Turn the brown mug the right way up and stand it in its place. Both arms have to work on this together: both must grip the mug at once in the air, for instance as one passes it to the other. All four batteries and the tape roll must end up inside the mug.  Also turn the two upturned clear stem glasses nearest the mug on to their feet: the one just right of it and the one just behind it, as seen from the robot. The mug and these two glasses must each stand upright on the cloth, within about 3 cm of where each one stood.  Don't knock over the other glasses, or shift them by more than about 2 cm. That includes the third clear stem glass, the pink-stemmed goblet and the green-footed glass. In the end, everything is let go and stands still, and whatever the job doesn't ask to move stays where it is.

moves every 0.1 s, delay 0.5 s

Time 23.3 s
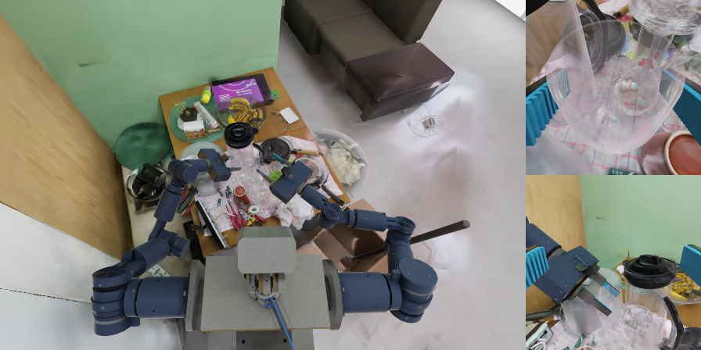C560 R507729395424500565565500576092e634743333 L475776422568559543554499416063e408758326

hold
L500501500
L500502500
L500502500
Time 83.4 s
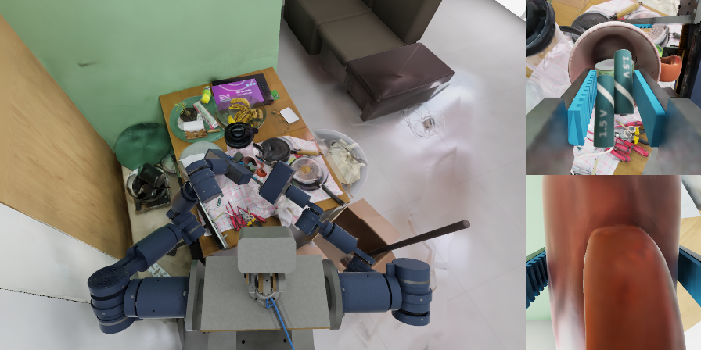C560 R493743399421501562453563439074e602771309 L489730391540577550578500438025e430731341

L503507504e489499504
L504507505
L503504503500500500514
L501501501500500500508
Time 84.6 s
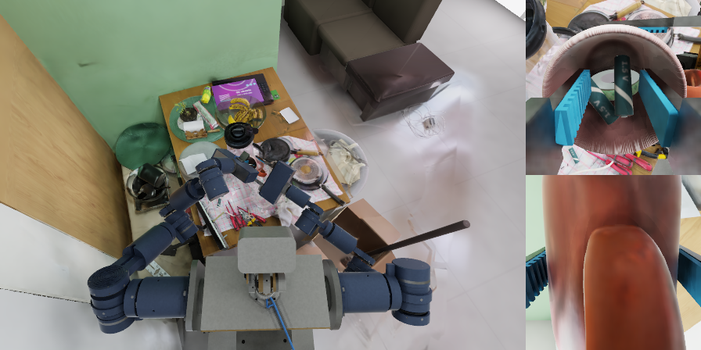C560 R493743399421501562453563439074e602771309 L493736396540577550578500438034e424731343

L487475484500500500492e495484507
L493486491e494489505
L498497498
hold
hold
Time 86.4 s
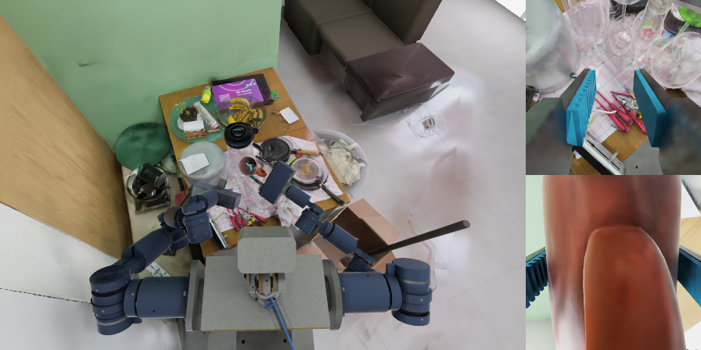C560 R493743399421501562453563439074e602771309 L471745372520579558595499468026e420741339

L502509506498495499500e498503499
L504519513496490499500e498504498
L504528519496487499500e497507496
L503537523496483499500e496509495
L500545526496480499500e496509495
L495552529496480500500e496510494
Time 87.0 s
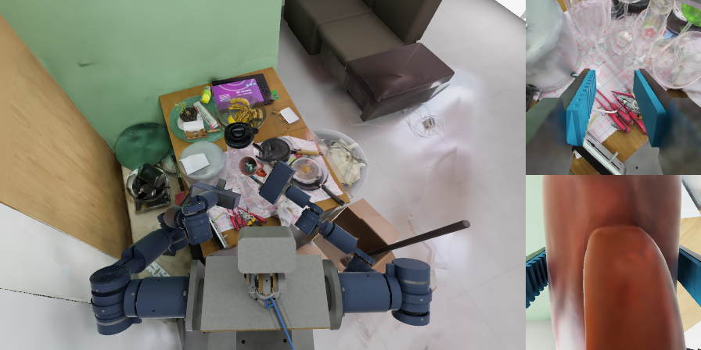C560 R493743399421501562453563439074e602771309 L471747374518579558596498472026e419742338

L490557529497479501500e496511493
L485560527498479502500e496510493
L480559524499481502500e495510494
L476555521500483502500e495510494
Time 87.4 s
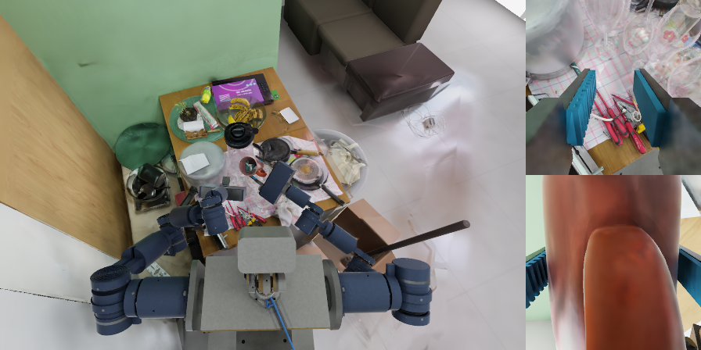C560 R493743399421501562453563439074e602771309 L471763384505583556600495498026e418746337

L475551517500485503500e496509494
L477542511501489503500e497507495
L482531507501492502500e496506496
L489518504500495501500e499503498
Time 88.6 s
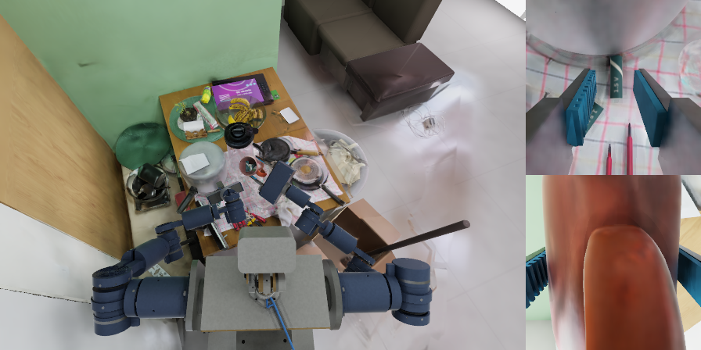C560 R493743399421501562453563439074e602771309 L454808401473583548588501548026e415754331

L499510503e507514486
L499513503
L499513503
L498512503e506510489
L498512504e508512486
L499510503
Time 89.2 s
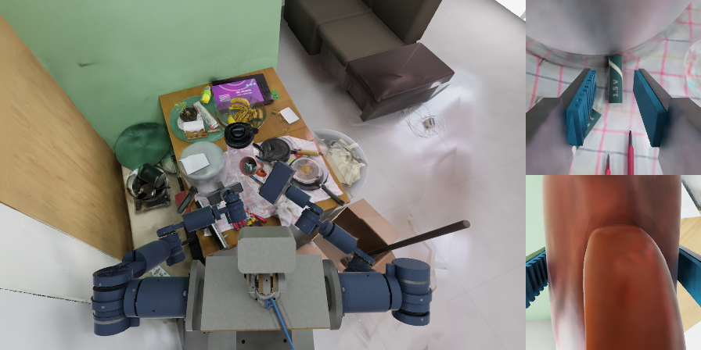C560 R493743399421501562453564439074e602771309 L453813403473583548588500548026e416756329

L499507502
L500503501501501500473e504505493
L500501500501501500473e504505493
L500500500500499500488
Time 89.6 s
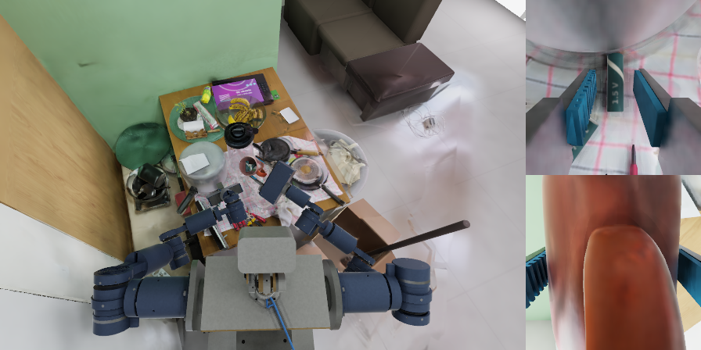C560 R493743399421501562453564439074e602771309 L452818404473583548588500548026e418759325

L500500500500500500488
L500500500500500500488
L501495497
L502490494
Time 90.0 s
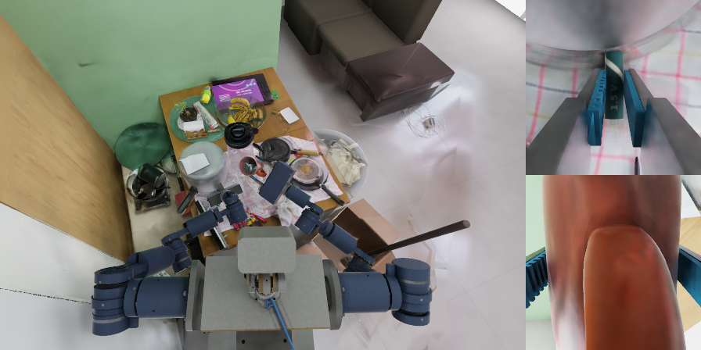C560 R493743399421501562453564439074e602771309 L452820405473583550588500548012e420761323

L503484491
L503478490e510505490
L504480492e512505489
L503485492
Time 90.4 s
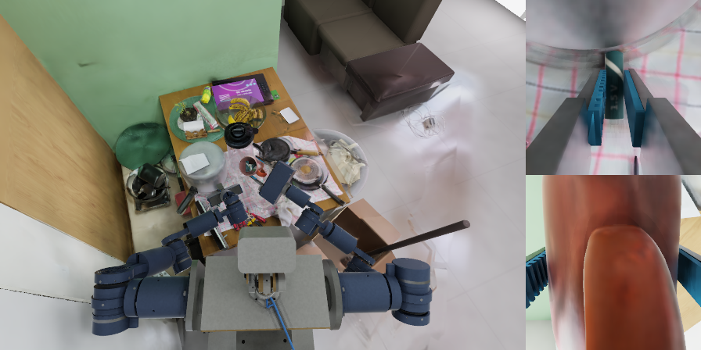C560 R493743399421501562453564439074e602771309 L452819405473583549588500548012e421761322

L502492496
hold
hold
hold
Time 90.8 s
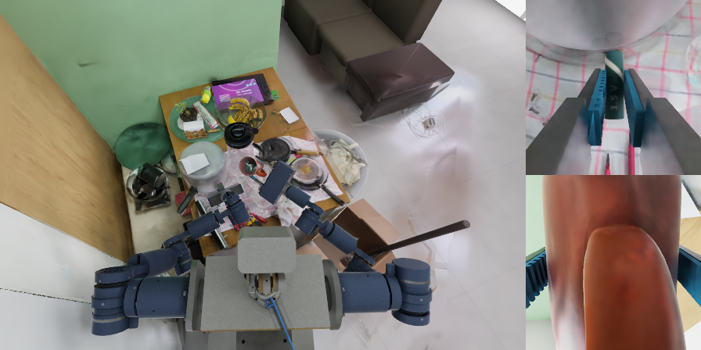C560 R493743399421501562453564439074e602771309 L454811401474583549588499548012e422762320

L502491497500505500490
L504481494501509500490
L507473491502513500490
L508469489501516500490e495508492
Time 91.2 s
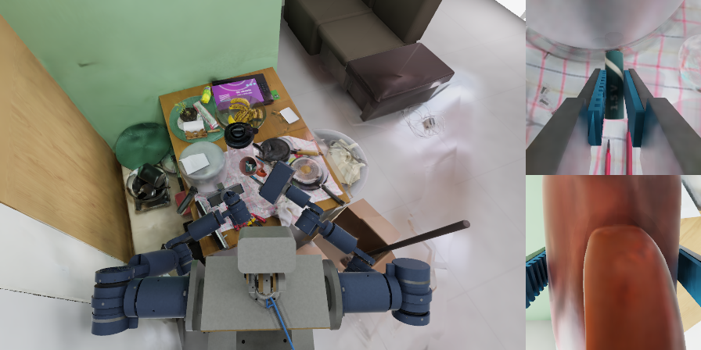C560 R493743399421501562453564439074e602771309 L454809400474583549588499548012e423763319

L507467489501516500490e498507492
L508466488502516499490
L509467488502516499490
L509467489501516499490
L508466489501517500490e503499501
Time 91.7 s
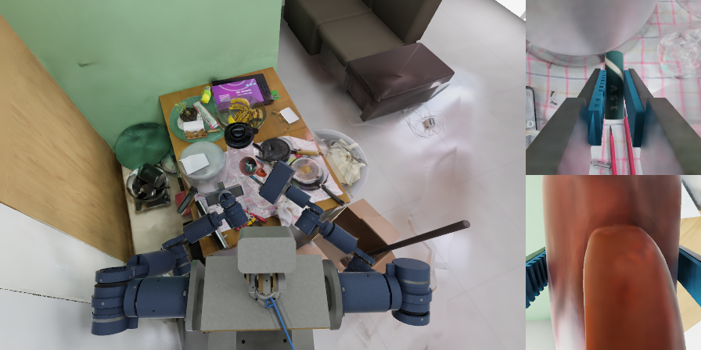C560 R493743399421501562453564439074e602771309 L458798397484582555596500529012e420764318

L509465489502517499490e507498500
L509467488502516499490
L508466488502516500490
L508466489502516500490
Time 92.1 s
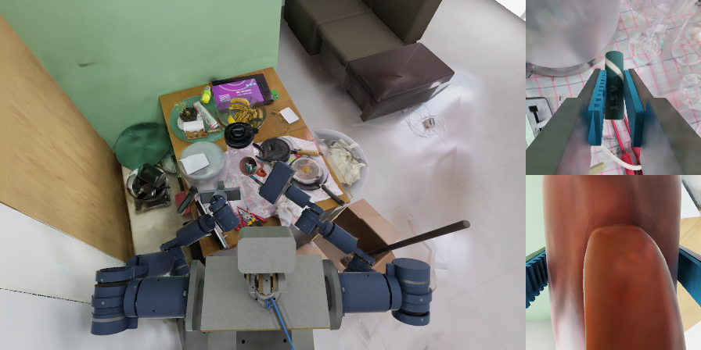C560 R493743399421501562453564439074e602771309 L461783391499581559600498505012e418765318

L509466489501516500490e509488511
L509466489501516499490e511486512
L509464489502517499490
L512462491502517500490
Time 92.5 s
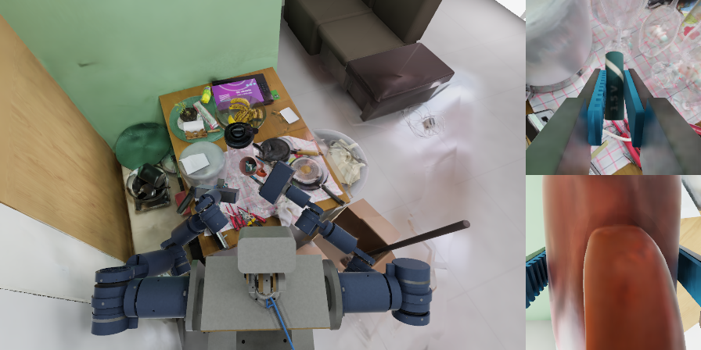C560 R493743399421501562453564439074e602771309 L465768386515579560598498478012e419763321

L515460493502516499490
L522458503501512499490
L529460512501507500490e502457528
L531465516501503500490e496457527
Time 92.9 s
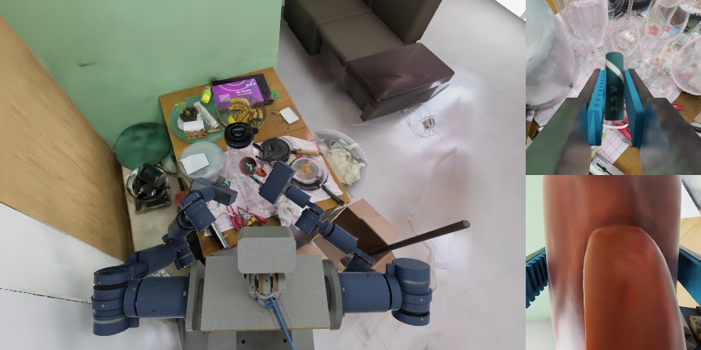C560 R493743399421501562453564439074e602771309 L469754381530578556589499454012e423755327

L529468520
L520485515
L511500510e491491507
L509506509e486494507
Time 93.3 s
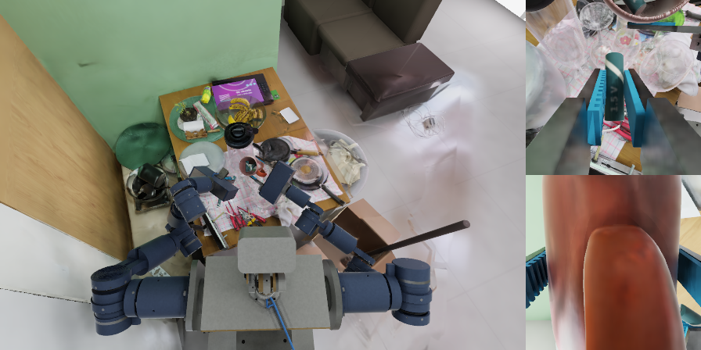C560 R493743399421501562453564439074e602771309 L478736382540577550579499439013e427743335

L508506509
L506504506
L505506505
L506509507
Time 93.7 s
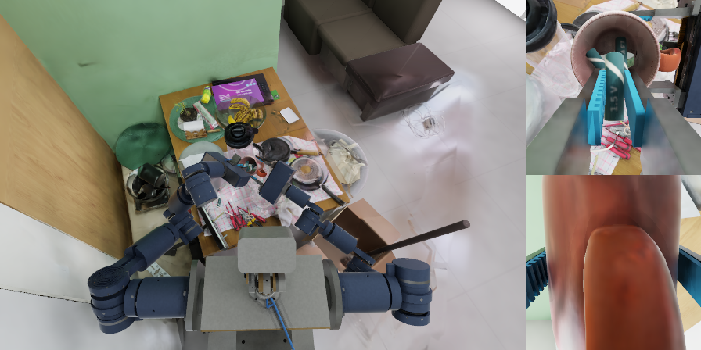C560 R493743399421501562453564439074e602771309 L487730389540576550579499438013e427732342

L506511507e492501502
L503507504e492499503
L502507504
L504507505
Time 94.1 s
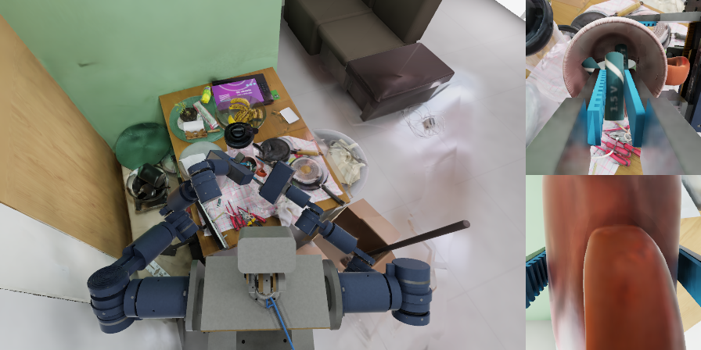C560 R493743399421501562453564439074e602771309 L490732392540576550579500438013e423731343

L503504503500500500514
L501501501500500500514
L500500500500500500506
hold
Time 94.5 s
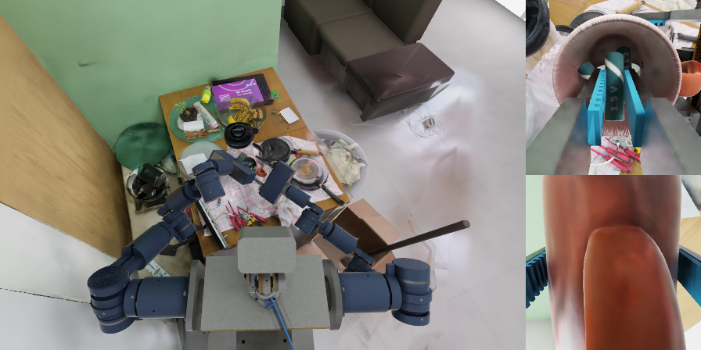C560 R493743399421501562453564439074e602771309 L492736394540576550578500438013e422732343

hold
hold
L495492495
L490484490
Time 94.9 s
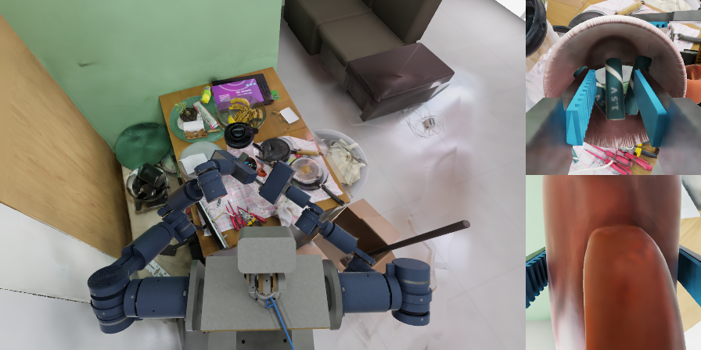C560 R493743399421501562453564439074e602771309 L493737395540576550579500438026e422732343

L480477494
L471472498
L470474501
L473477503
L485488502
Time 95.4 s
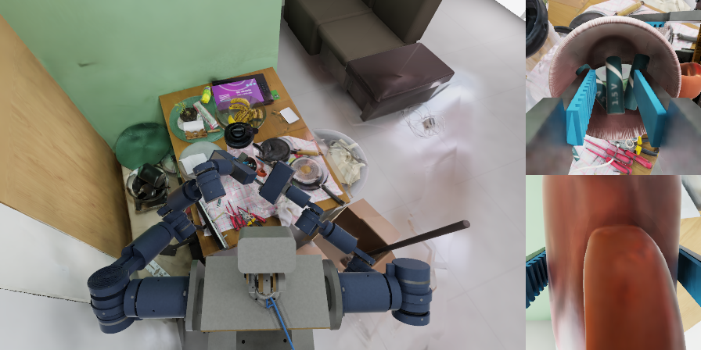C560 R493743399421501562453564439074e602771309 L491734393540576551578500438026e421730344

L497497500e494496502
Le495497502
hold
hold
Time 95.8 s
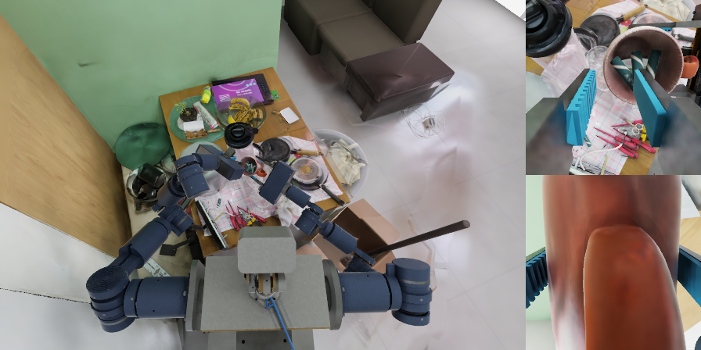C560 R493743399421501562453564439074e602771309 L478723393540576551579500438026e418725346

hold
L497509504499498500500e496506499
L491534513496493499500e489522495
L482565521493487499500e481541487
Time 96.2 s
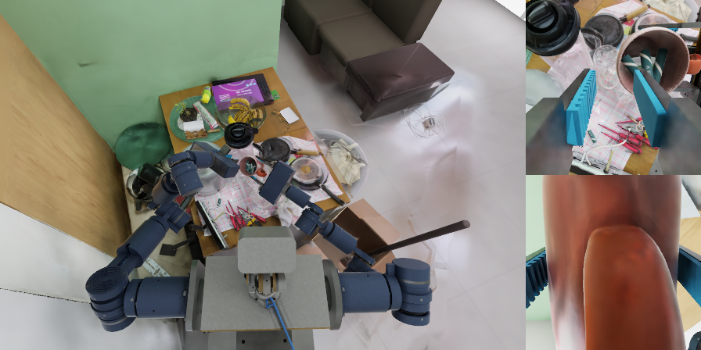C560 R493743399421501562453564439074e602771309 L477722393540577551579500438026e415724346

L472593522491483501500e474554478
L465614514491481502500e468562467
L462621499492483504500e467562458
L463620484493487506500e468555453
L468606474495491507500e471544454
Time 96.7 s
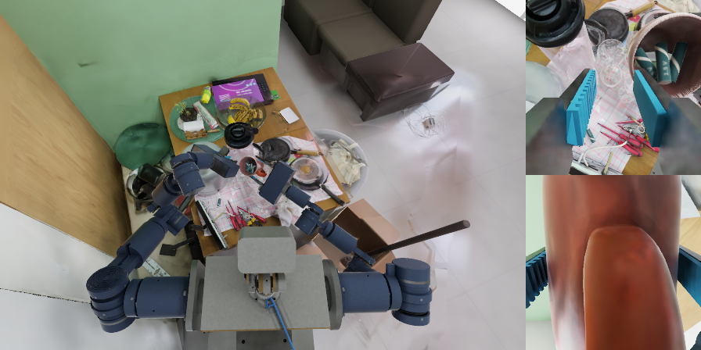C560 R493743399421501562453564439074e602771309 L473736398536579550585496447026e410734342

L475581471496495506500e478531461
L485549479497498503500e487518475
L495518491e495506490
L499503498
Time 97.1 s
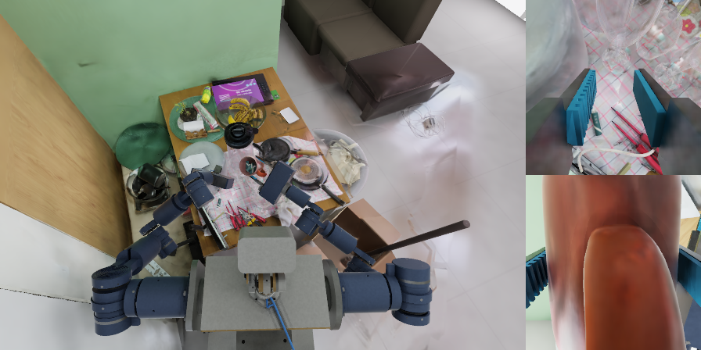C560 R493743399421501562453564439074e602771309 L458786399519586548595495471026e399756328

hold
hold
hold
L501505502
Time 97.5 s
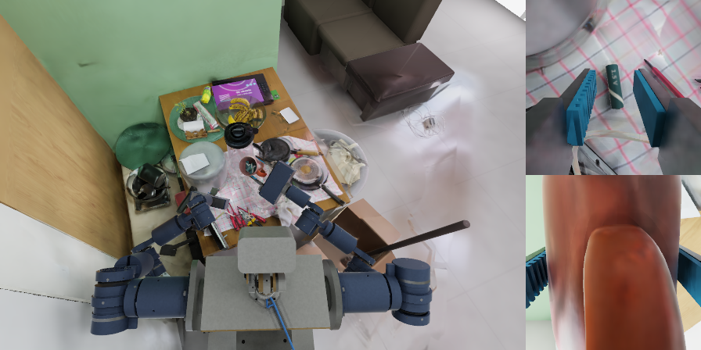C560 R493743399421501562453564439074e602771309 L451809390512589545597500475026e392766316

L501511504
L500510504500499500500
L501511503e511507492
L501512504e512508490
L502513504
L501512504
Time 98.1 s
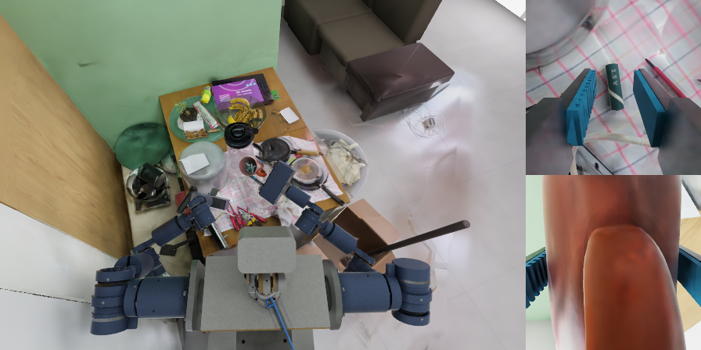C560 R493743399421501562453564439074e602771309 L451811391512589545597500475026e393767315

L501512504
L501507502
L500504501e506503496
L500505502e507504495
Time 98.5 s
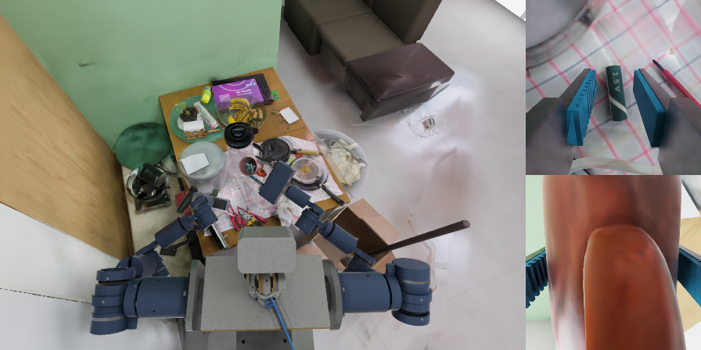C560 R493743399421501562453564439074e602771309 L452816393511589545597500476026e395769313

L501504501500499500473
L500501500500499500473
L500500500500500500486
L500500500500500500487
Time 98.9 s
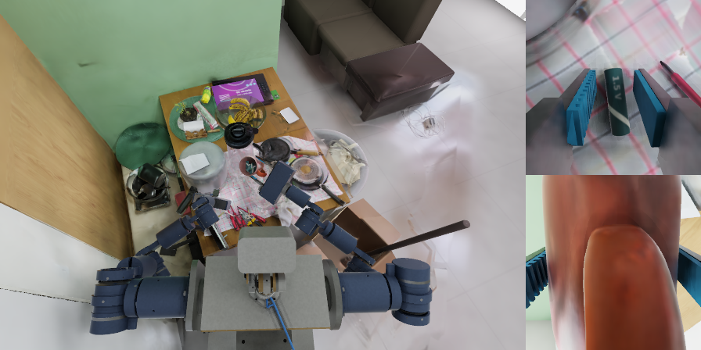C560 R493743399421501562453564439074e602771309 L452820394511589545597500476026e396770312

L500500500500500500487
L500495500
L500490500
L500483500
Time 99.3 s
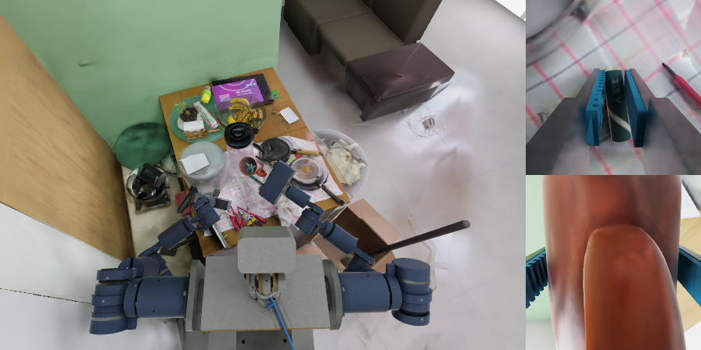C560 R493743399421501562453564439074e602771309 L452821394511588545597500477014e398770311

L500478500
L500480500
L500484501
L500492500
L501498500
hold
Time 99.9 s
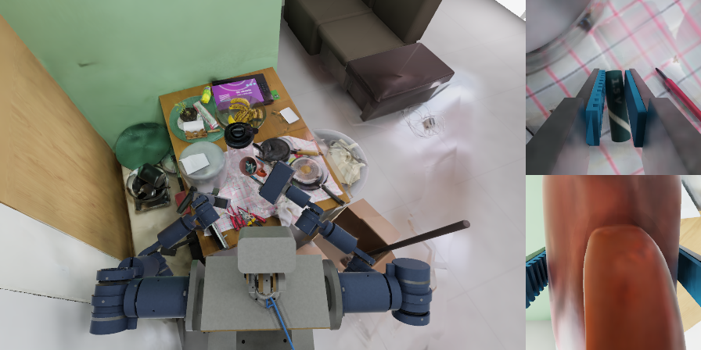C560 R493743399421501562453564439074e602771309 L452814395511588545597500477014e398769313

hold
hold
L496492495
L493484490
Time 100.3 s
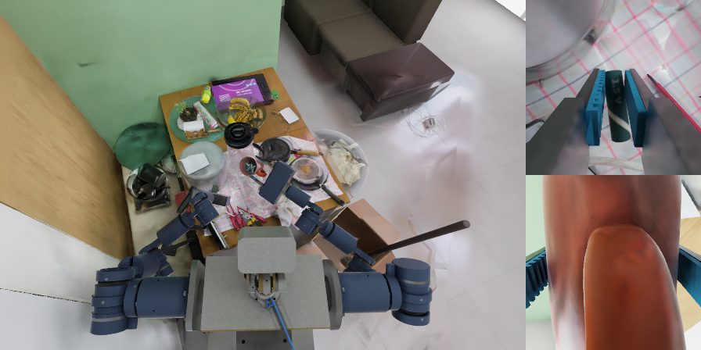C560 R493743399421501562453564439074e602771309 L452810395511588546597500477014e398768314

L492477487
L490473485
L499465487501504499490
L509458489503507499490
L517455492504508499490
L523454493504510498490e521489516
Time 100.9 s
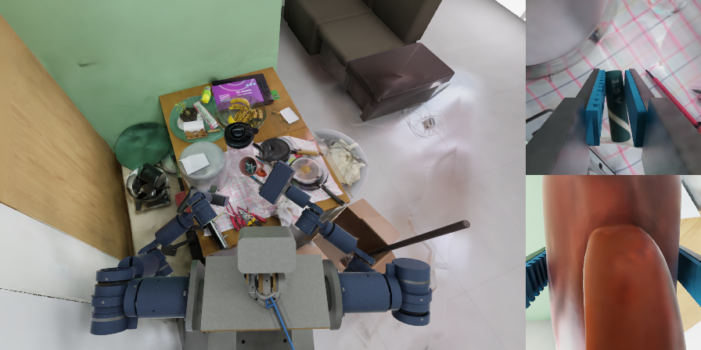C560 R493743399421501562453564439074e602771309 L450803391511588546597499477014e398768315

L525453495505510497490e524487516
L526452495505510497490
L525452495505510498490
L525453494504510498490
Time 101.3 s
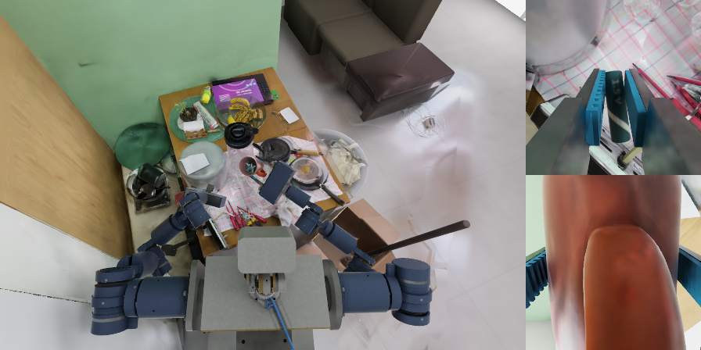C560 R493743399421501562453564439074e602771309 L453786386516587547595499469014e399765319

L526452495505511497490
L525452495505510497490
L526453499504508498490
L529454504503508499490
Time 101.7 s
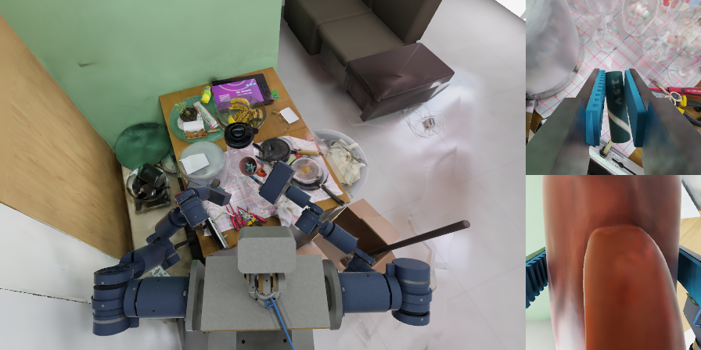C560 R493743399421501562453564439074e602771309 L464766384527582550589499454014e408758327

L530459512502505499490
L530465519e510461518
L522478516e501471513
L512491511
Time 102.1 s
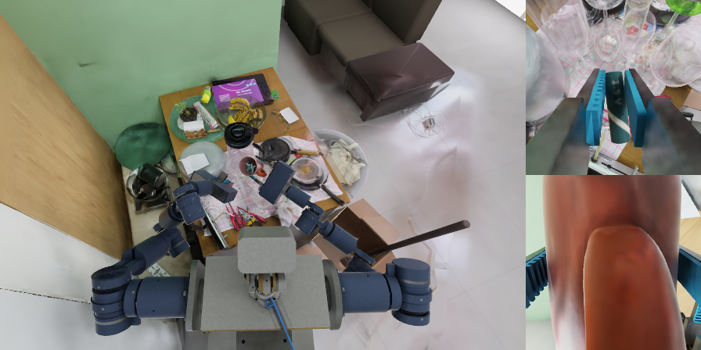C560 R493743399421501562453564439074e602771309 L475745382537578551581499442014e416746336

L510496509
L510496509
L508497507
L506503506e494498503
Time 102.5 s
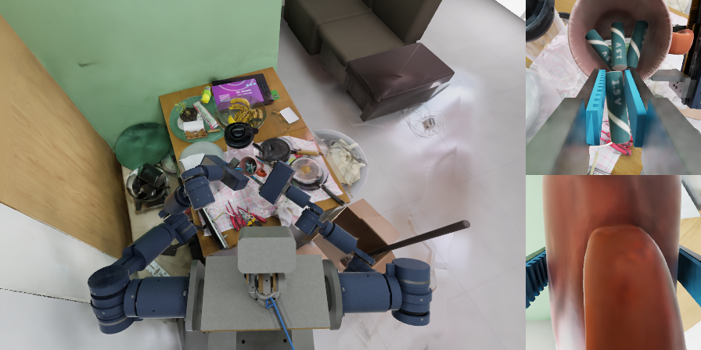C560 R493743399421501562453564439074e602771309 L486731389540577550578500438013e423733342

L506509506e491501502
L505511507
L504507506
L504507505
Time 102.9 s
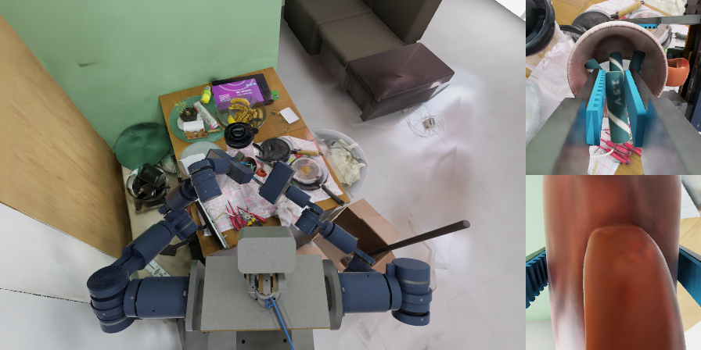C560 R493743399421501562453564439074e602771309 L490730392539577550579500439013e423729344

L504508505
L502505503501501500514
L501501500501501500509
hold
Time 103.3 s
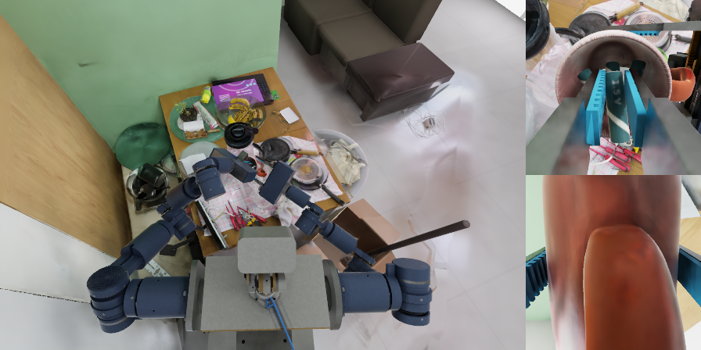C560 R493743399421501562453564439074e602771309 L492734395540577550579499438013e422729344

hold
hold
hold
hold
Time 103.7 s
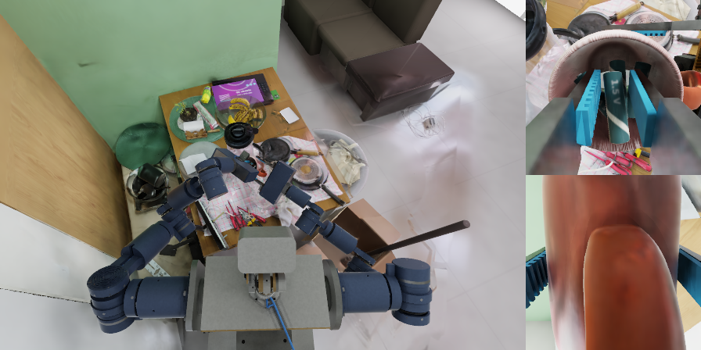C560 R494743400422501562453564439074e603771309 L493736396540577550578500438024e422730344

L495491495
L490482489
L488482491500506499500
L487484494501512498500
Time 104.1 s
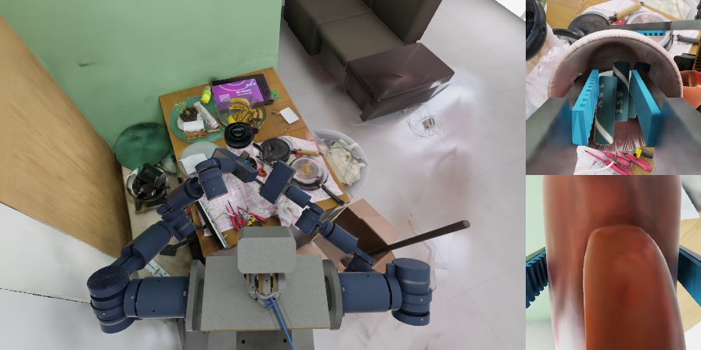C560 R494743400422501562453564439074e603771309 L493736396540577550578500438023e421730344

L489489499501514498540
L492494503501515498540
L495497503500510499540
L495498502500508499530
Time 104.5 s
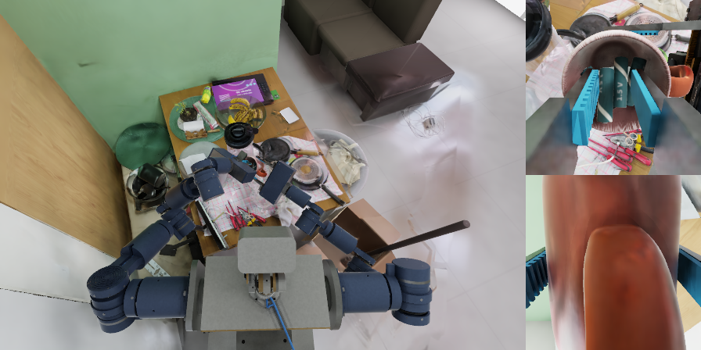C560 R494743400422501562453564439074e603771309 L490730393543576549575500434023e420728345

L495497502501510499515
L494497503501510498500
L497498501500506499500
L497499501500505499500
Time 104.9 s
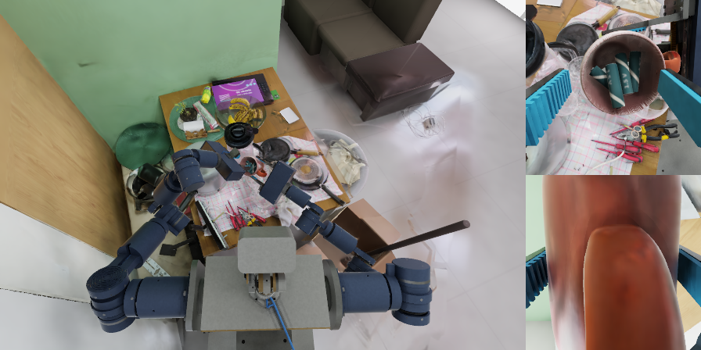C560 R494743400422501562453564439074e603771309 L486727393553575540562499421076e413728346

L497498501501507499500
L496498502500507499500
L497498502500507499500
L497498501500505499500
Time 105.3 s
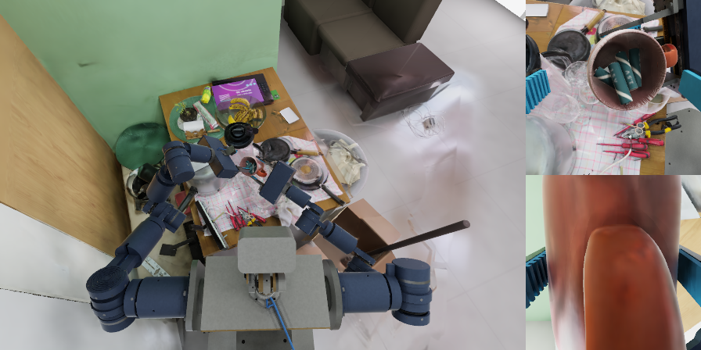C560 R494743400422501562453564439074e603771309 L484726394559573534550499414091e409727346

L496492501501507499500
L495485502501510499500
L497490502500506499500
L500497501e504499500
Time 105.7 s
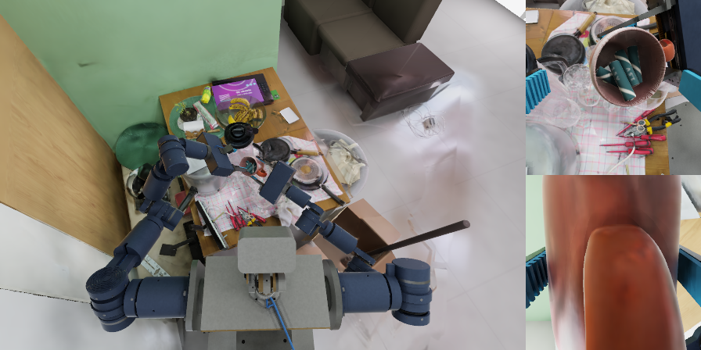C560 R494743400422501562453564439074e603771309 L483725395564572527540499409091e407726346

L500500500e505501499
hold
hold
hold
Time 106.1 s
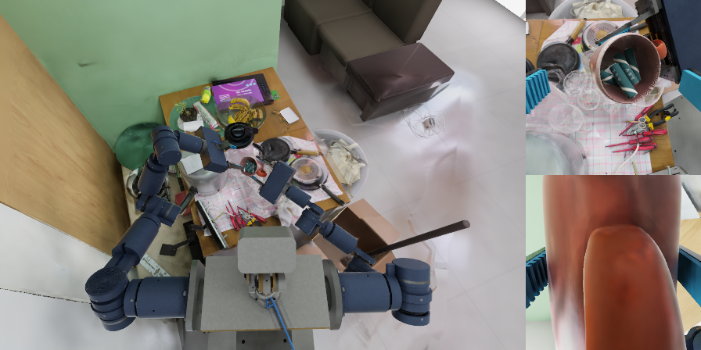C560 R494743400422501562453564439074e603771309 L481721395567571521531499405091e405723347

hold
R496499499495502505490
R490498499489503510490
R487498498488503512490
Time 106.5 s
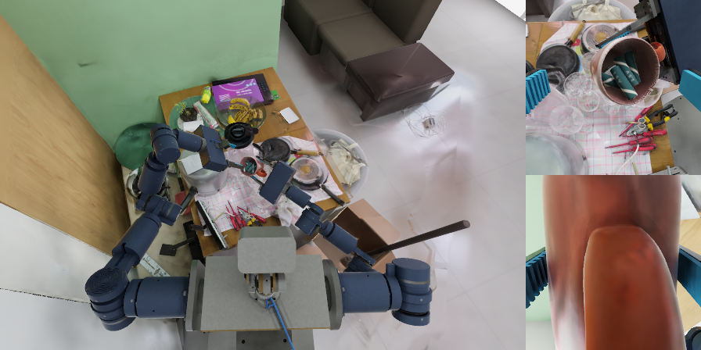C560 R494743400422501562453564439074e600771308 L481721395568571521530499405091e406722347

R489497497489504511490
R492498497493502507490
R493499498494502506490
R492498499492502508490
R493499499492502507490
R493499498493502506490
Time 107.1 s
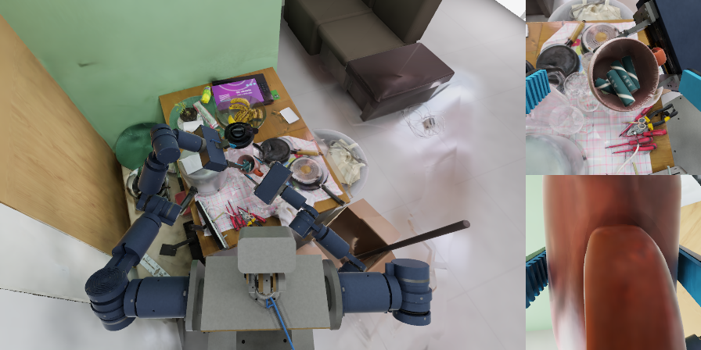C560 R489742399425500566441545433074e591773302 L481721395568571521530499405091e406722347

R493499498493502507490
R494499499494502506490e490498495
R495499499495501505490e496498499
R496499499496501504490
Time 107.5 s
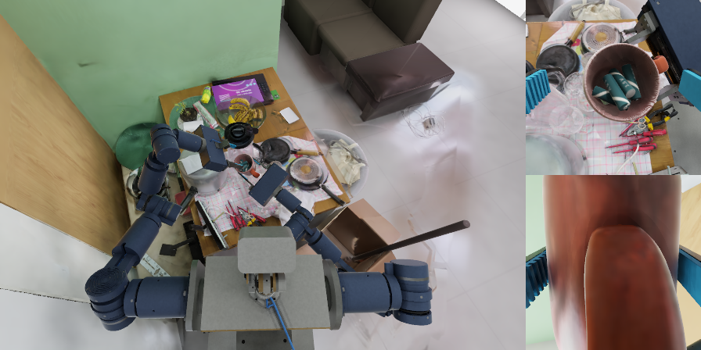C560 R486741398427500568435531431074e582773295 L481721395568571521530499405091e406722347

R495499499495502504490
R496500499495502504490
R496499499496501504490e500499501
R496499500497501504490e504500505
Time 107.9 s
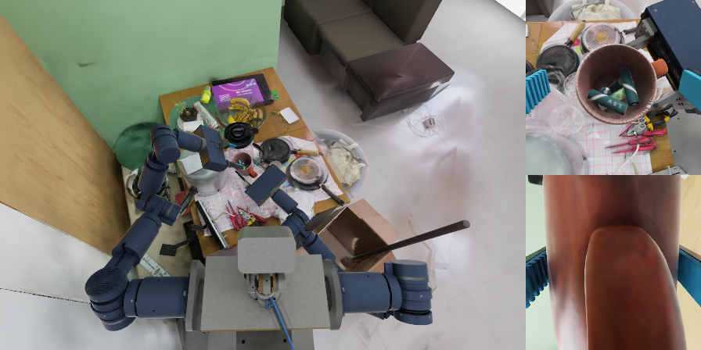C560 R484741398429500571431519430074e575771291 L481721395568571521530499405091e406722347

R496499499498501502490
hold
R497495499497501504490
R495490499494501506490e493496503
